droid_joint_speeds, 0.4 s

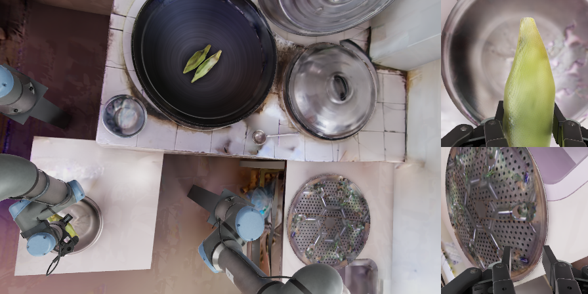R joints -199 -100 -125 -50 132 -7, -99 -902 418, 65 -16 -74, -72 19 -67, 34. L joints -211 -133 -119 -17 90 -17, -376 110 147, 1 0 -100, -97 26 -1, 45. Camera 3 2 1551, 17 -23 -96, 47 -83 28

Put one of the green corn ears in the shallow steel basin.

[0.00, 0.00, 0.00, 0.00, 0.00, 0.00, 0.60, 0.06, -0.50, 0.41, 0.09, 0.00, 0.06, 0.95]
